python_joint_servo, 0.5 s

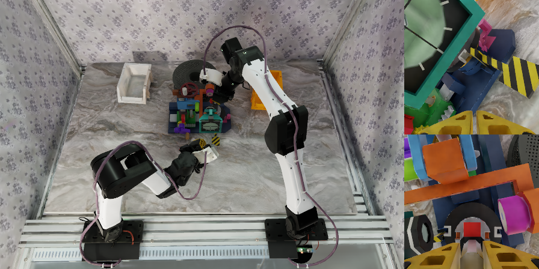R joints 23 134 138 -77 -23 -53, 444 -49 161, 8 45 -89, 98 -21 -2, 14. L joints -57 111 29 64 -29 37, 304 4 68, 87 -41 -27, -47 -55 -69, 0. Camera -161 -6 947, 49 1 -87, -1 -100 -1
right.servo_j([0.397, 2.344, 2.401, -1.350, -0.399, -0.924])
right.gripper.move(0.014)
left.servo_j([-1.001, 1.930, 0.514, 1.112, -0.512, 0.638])
left.gripper.move(0.000)

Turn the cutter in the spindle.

right.servo_j([0.374, 2.365, 2.385, -1.346, -0.463, -1.015])
right.gripper.move(0.011)
